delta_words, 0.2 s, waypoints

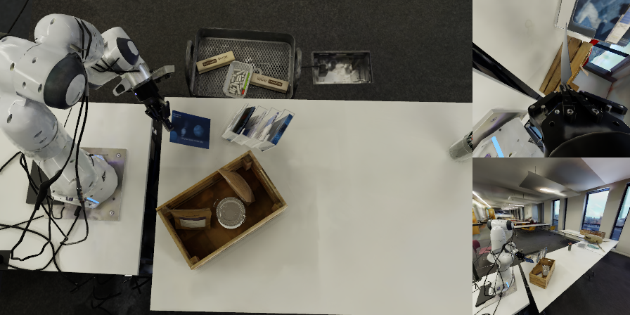R -217 1363 463, 49 49 -72, 62 -78 -11, 1. Camera 1517, 0 97 26, 100 0 0

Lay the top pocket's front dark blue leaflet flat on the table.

R right 8 down 18 near 32 tipnear 2 ccw 5 close 1
